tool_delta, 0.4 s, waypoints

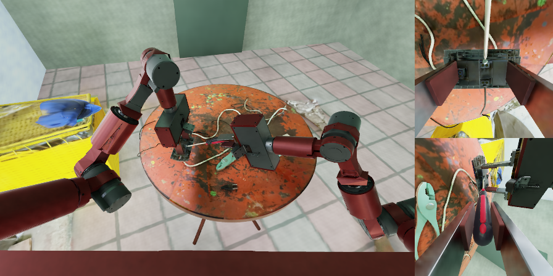R 51 448 388, -71 49 50, -44 -87 21, 19. L -81 508 427, 15 99 -5, -19 -2 -98, 60. Base. Head 0 49. Camera 590, 0 75 67, 100 0 0

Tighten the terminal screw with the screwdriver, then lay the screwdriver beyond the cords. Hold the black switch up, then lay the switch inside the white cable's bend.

R500504500513500532481 L502500499500501500459 E500500
